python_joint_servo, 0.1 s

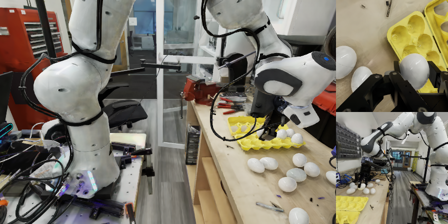R joints -3 26 7 -112 33 136 5, 613 115 113, 1 43 -90, 45 80 39, 44. Camera 207 -469 497, 4 89 -44, 100 -4 2
arm.servo_j([-0.059, 0.460, 0.126, -1.957, 0.581, 2.371, 0.084])
arm.gripper.move(0.044)

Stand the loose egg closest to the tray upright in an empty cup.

arm.servo_j([-0.094, 0.515, 0.132, -1.888, 0.681, 2.229, 0.220])
arm.gripper.move(0.030)
